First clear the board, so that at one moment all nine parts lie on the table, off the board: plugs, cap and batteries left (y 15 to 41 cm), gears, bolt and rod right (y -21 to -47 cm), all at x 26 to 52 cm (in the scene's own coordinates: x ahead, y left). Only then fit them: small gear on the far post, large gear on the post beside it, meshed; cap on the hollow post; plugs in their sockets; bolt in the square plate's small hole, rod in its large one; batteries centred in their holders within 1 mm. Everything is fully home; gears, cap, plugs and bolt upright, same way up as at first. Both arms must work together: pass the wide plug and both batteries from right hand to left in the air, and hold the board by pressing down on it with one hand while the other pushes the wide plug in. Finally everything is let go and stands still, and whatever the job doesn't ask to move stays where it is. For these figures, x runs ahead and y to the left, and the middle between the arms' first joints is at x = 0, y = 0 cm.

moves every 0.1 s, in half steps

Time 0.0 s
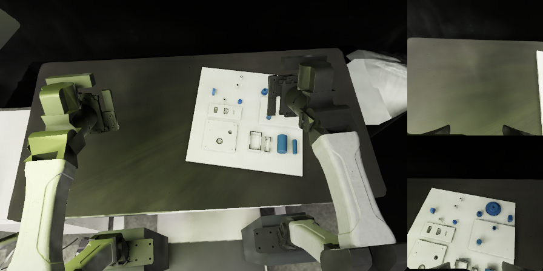C567 R557664346494567574600500509074 L434664334495567574600498508074

R502522504494500500494 L517506509500502500500
R505542508486502499494 L535512518498504500500
R507572515478502498486 L554522532498506500487
R509600517470502498492 L567532541496506500487
R511610517468502498494 L565534545496504500500
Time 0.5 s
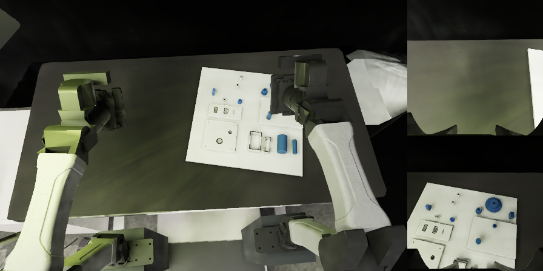C567 R557672349495572569600500508054 L443667338499567574600499503059

R509600509470502498500 L565534545496502500496
R506584504474500498493 L567530549498502500488
R504568502480500499493 L567526549498502500500
R506564502482500499493 L569526551500502500495
R506566500480500499500 L569530549500502500489
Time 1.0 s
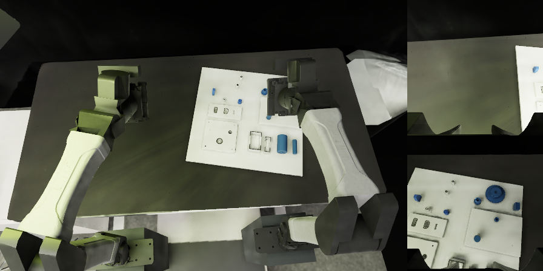C567 R558683351496580560600500507045 L457673346503569572600499497041

R508570499480500499500 L569530547498502500500
R506566498480500499500 L569534547498502500494
R506558498484498499500 L571534549498502500490
R504554498486498499500 L569536547498502500500
R504550498488498499500 L571538545498504500500
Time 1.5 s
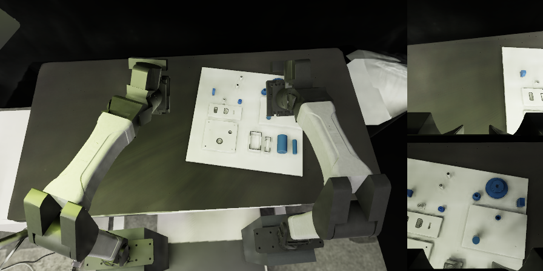C567 R558690353497583555600499507044 L471679355506571571600500492034

R504552498488500499500 L571540545498504500500
R504552496486500499500 L571540543496504500500
R504552494486500499495 L573542543496504500500
R504550494488500499495 L573546543496504500500
R504548494488500499500 L569548539496504502500
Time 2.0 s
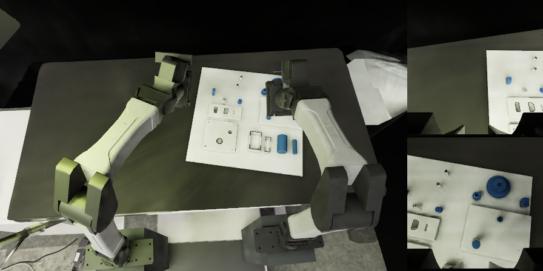C567 R558694355497585553600499507038 L485685363510572569599499487033

R504546494490500499500 L569550539496506502500
R507546492490500499500 L571552539496506502500
R505544492490500499500 L571550539496506502500
R505544492490500499500 L574552537496506502500
R504544494490500499500 L572554535494506502500
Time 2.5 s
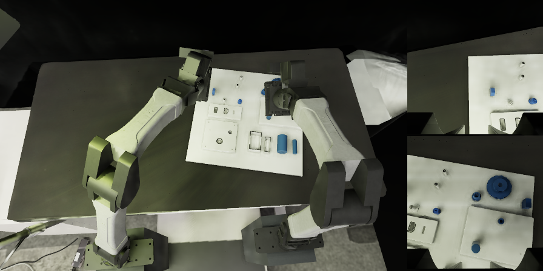C567 R558696356497585553600499506039 L499692372514572568598499481033

R505544492490500499500 L566554531494504504500
R505540488490500499500 L543548515492502503500
R505538488490500499500 L528552508490500505500
R505538488490500499500 L518554505490500505500
R505538488490500499500 L517556511490500505500
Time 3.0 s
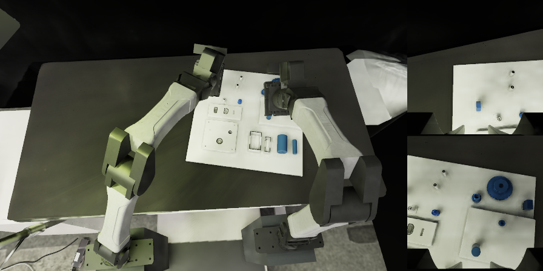C567 R558697357497584553600499506039 L508696379516571569598498479033

R505540486488500499500 L516556505490500505500
R505538484488500499500 L510556501489500507500
R505536484488500499500 L506550498490500505500
R505534484490500499500 L504548498490500505500
R505534484490500499500 L502548500490500505500
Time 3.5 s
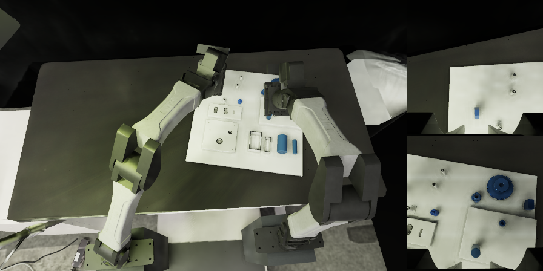C567 R559699357497585552600499506039 L510699382516571568598498479033

R503530486490500499500 L500548500490500505500
R501518490494498500500 L498550500490500505500
R500506496 L496548496490500505500
L495544492490500505500
L497538490492500505500
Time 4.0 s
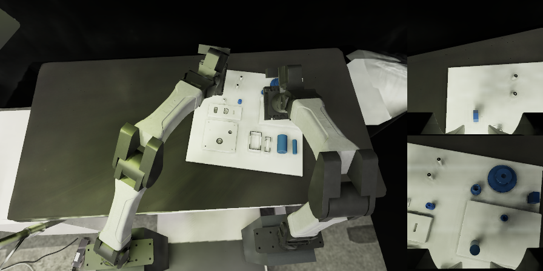C567 R559703355497587549600499507039 L510701383516572568598499479033

R500494502 L497536490492500505500
R500496502 L497536492492500505500
R500496502 L495536492492500505500
R500496502 L495534492492500503500
R500496502 L495526492494500504500
R500496502 L496516494
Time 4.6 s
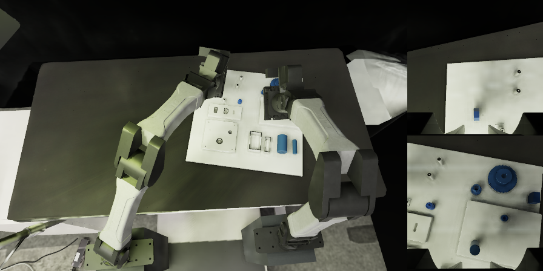C567 R559703355497587549600499507039 L510705382515573566598499479033

R500496502 L498508494
R500496500 L498508496
R500496500 L498508496
R500496500 L498506496
R500496500 L498506496
R500496500 L498504498
R500496500
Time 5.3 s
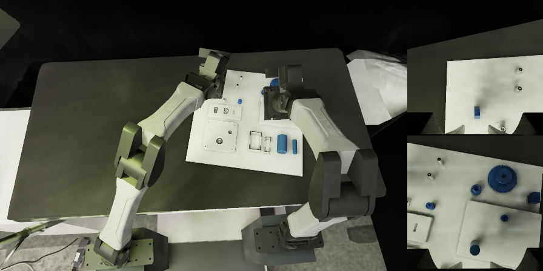C567 R559703355497587549600499507039 L510706382514574566598500479033

hold
hold
hold
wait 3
R497512508 L503510510
R495522516 L505520516500498500500
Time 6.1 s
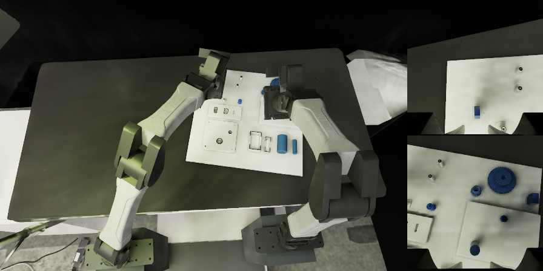C567 R559702355497587550600499507039 L510706382514574565598500479033

R493528520 L506524523
R493530516 L508514523
R495536512 L508498523504496498500
R497536512 L510486525506496496500
R495536512 L510482527508496495500
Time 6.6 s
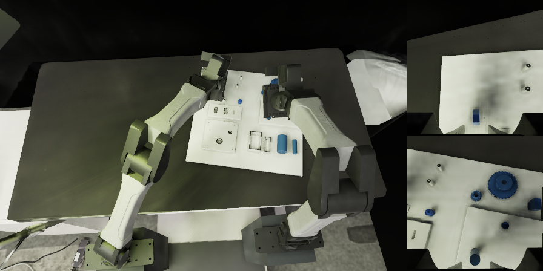C567 R559704358497586552600499507039 L511713383513576563598501479033

R495536512 L508490525506496496500
R495536512 L506498523506496496500
R495536512 L508500525506496496500
R495530510 L505494520506496498500
R496524506 L504486522506496496500
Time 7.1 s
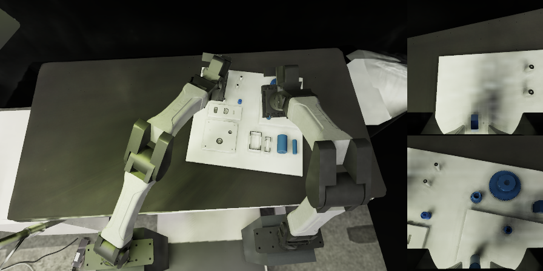C567 R559707360497586551600499507039 L511716384512577563598501480033

R498520504 L505478520508496497500
R498518504 L503478518506496496500
R498520502 L503482514506496496500
R496520502 L503482514506496496500
R498516502 L501484512
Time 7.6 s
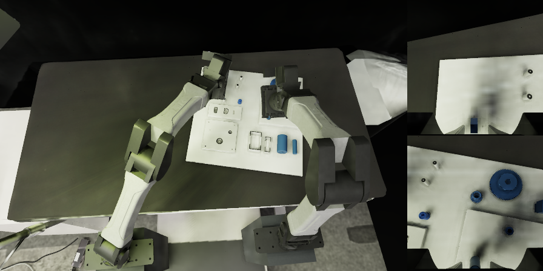C567 R559709360497587550600499507039 L512715386512576564598500481033

R498508502 L501486510
R496500504 L501490508
R496496504 L500496504
R496494504
R498494504
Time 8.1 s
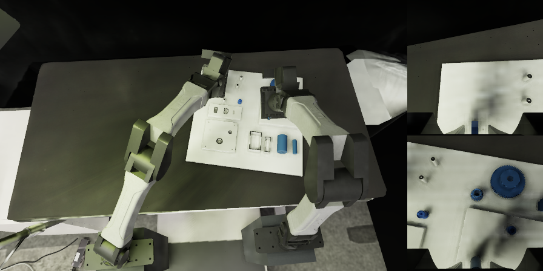C567 R558710360497587549600500507039 L512713387512575566598500482033

R498496504
R500496504
hold
hold
hold
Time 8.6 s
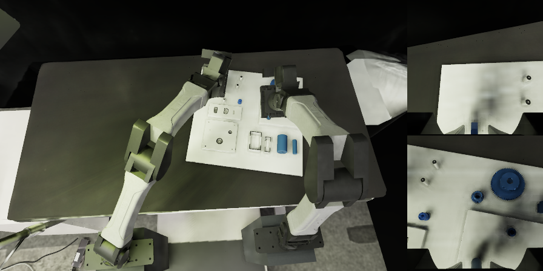C567 R558710360497587550600500507039 L512713387512574566598499482033

hold
hold
R500500498500498500460 L500502498498502502467
R500500498500498500460 L500502498498502502467
R500500498500498500474 L500502498498502502480
R500502498500500500487 L500502498498502502493
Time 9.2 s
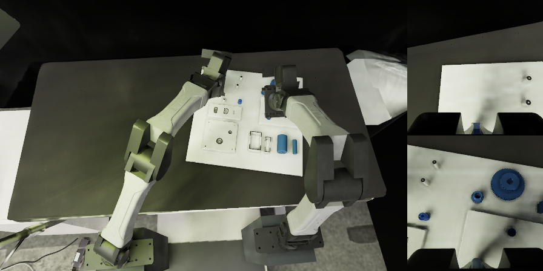C567 R558710360497587550600500507013 L512713387512574566598500482007

R500502498500500500487 L500504498498502500493
R500502498500500500487 L500502498498500500493
R500490498 L500480498
R500478498 L502456500
R500468498 L492430497502500498493
R500458498 L482414495
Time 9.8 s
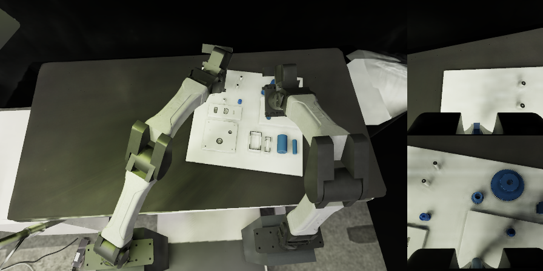C567 R558709361497587549600500507013 L512708388512574566598499482007

R500458498 L473418486498498500493
R504442498 L447420484500496500493
R510426501 L429420487506494498493
R514412501 L411434482506494498493
R512428497 L434446491508496497493
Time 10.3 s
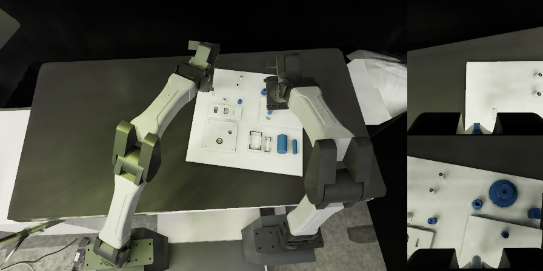C567 R558701362497587549600500507013 L501703384508577563599501486007

R536446501500508500490 L440452498510496495493
R560466504496514500490 L440456498512498495493
R581472514494520500490 L429458487510498495493
R563484510494516500490 L452452493512500495493
R559500510492514499490 L448448500516498495493
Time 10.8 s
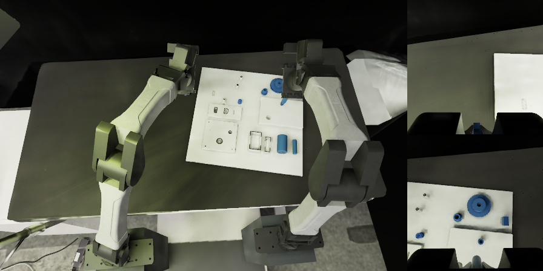C567 R569691368502585553600500497013 L485702381505579562600501491007

R561508510490514499490 L440450502516498495493
R573506519492516499490 L424456493514496495493
R561502514494512500490 L444458496512498495493
R565502515494514500490 L440458498514498497493
R565506517494514500490 L440460496514498497493
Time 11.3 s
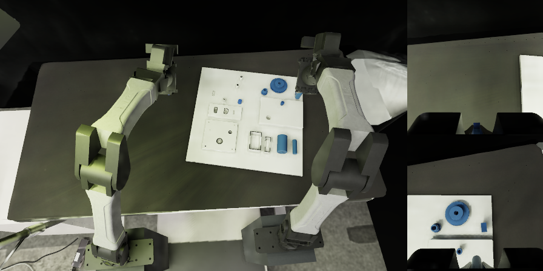C567 R581691372507585551599500487013 L470701380501578563600501496007

R574508525494516500490 L429466487512498497493
R557512514494512502490 L450464492512500497493
R559516510494514502490 L442464496514498497493
R557518510494514502490 L436466495514498499493
R565518521494516502490 L425472489512498499493
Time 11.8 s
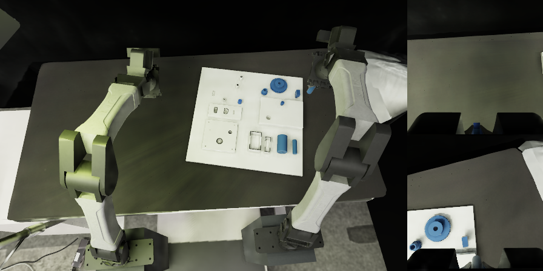C567 R592692378511586551598500479013 L457701377500578563600500500007

R551516514494514502490 L446470492512500499493
R540522503494512502490 L442470494512498499493
R526526496494510502490 L438472494514498499493
R526530500494510502490 L429474489512500499493
R524540502496508502490 L433486489512500501493
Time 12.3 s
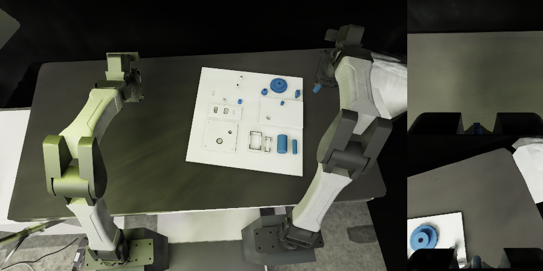C567 R598695381513586549597500474013 L445703375498578563600500503007

R526546504496506502490 L432496493512498501493
R524548504 L458508497512500501493
R518554501 L480516501512504501493
R510548497 L500502504514506501493
R508548495 L507506509514506501493
